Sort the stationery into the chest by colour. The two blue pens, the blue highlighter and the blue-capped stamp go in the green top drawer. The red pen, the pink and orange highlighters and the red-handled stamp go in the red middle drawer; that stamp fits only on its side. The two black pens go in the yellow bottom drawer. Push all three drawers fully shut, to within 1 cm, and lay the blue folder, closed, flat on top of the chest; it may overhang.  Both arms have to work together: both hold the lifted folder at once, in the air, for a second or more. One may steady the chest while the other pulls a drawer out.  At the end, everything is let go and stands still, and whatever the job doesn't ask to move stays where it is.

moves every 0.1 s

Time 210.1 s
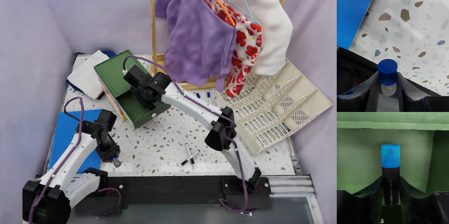C561 R480701376478587544579489561026 L443725316495599510578497562026

R506500505502503498515
R506499504502503498515
R506500505502503498514
R506500505502503498500
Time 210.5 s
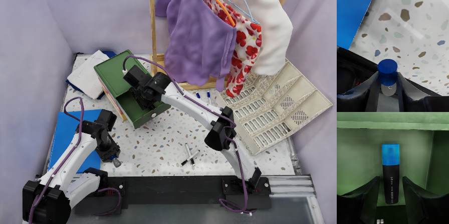C561 R480701376478587544579489561040 L443725316495599510578497562026

R506500504502503498500
R505500503501503499500
R503500502
R502501501
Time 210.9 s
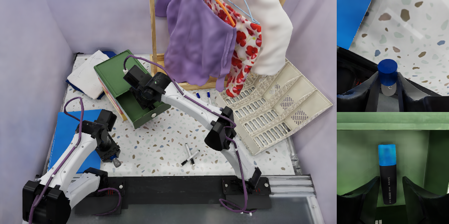C561 R481701377480587546580487559040 L443725316495599510578497562026

R501501499
hold
hold
R500485500503499504500 L502479511504501498490
R500469500506499507500 L503459521508501496490
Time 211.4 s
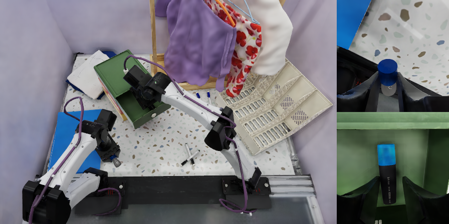C561 R481701377481587546580487558040 L444723317496599511579496562026

R499447501509499512500 L506439531512501494490
R498424502514500518500 L507433533513502493490
R504425505513501517500 L508442524510502494490
R510435507512502514500 L509452516507503495490
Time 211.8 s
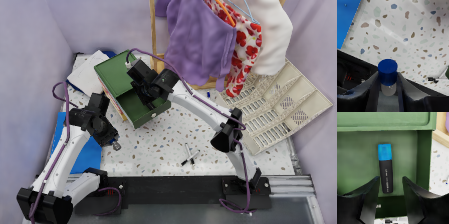C561 R482687377473581552582491557040 L446704329502596527578481560026

R515453509509503509500 L510457513506503495490
R512472509506502506500 L508471508504502497490
R517483511504503502500 L509470510505502496490
R523487512502504500500 L511468511506502496490
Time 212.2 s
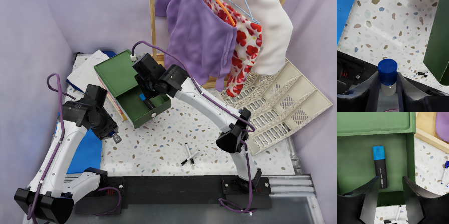C561 R485681379471578556583492555040 L448695332505595532578476558026

R528486512502505499500 L514459515509502495490
R525485508502504500500 L513467513508501496490
R529484507502504499500 L514469514507500495490
R533484507501504498500 L515470517506500495490
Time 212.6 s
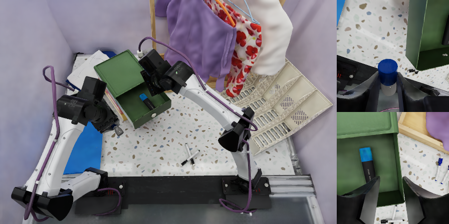C561 R492680383476578557586491550040 L451685337509591540578469554026

R533486507501504497500 L515469519506500496490
R540489510501505496500 L519469524506500496490
R544491510501504495500 L521472527505500496490
R545498509500501497494 L523480532503499497490
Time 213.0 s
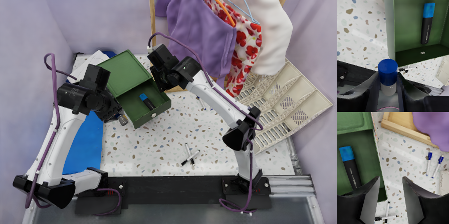C561 R502681387483580557589488544039 L457676345512589544578464552026

R545502510500498499494 L524487536501499499490
R538511509501494502493 L525498537499499500490
R528514510503490507500 L525504538498499501490
R519518511505490508500 L524508539497498502490
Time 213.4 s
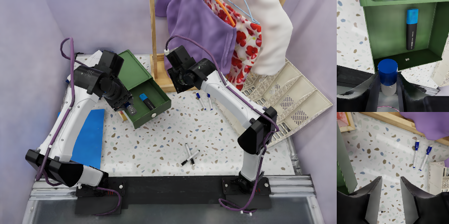C561 R519689388487584553589486544032 L465677355512592538579467553026

R514518513507491509500 L524508541498498503490
R511517516508493508500 L520507536499498503490
R511518516509495507500 L515508528499498503490
R513518517509496506500 L507508517499498503490
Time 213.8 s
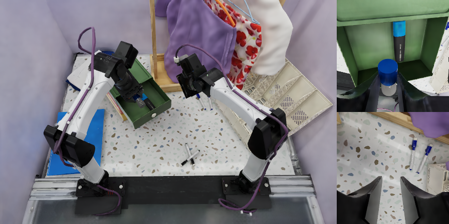C561 R527700390485583554588487545032 L471682365509594533579473554026

R515519516509497506500 L502507510499498502490
R516518517509497506500 L500511506498499503490
R516518517510498506500 L499516505497499503490
R516518517510498506500 L499525504495499505490
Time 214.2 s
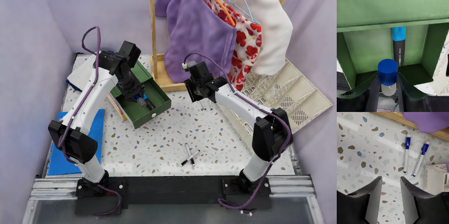C561 R535712392486582555590487542032 L471685366508595530580476555026

R515519517510498505500 L498532504494499506490
R514516517510497505500 L498532504494499506490
R512512517510497505500 L500527506496499505490
R508508515509497505500 L500521507498499503490
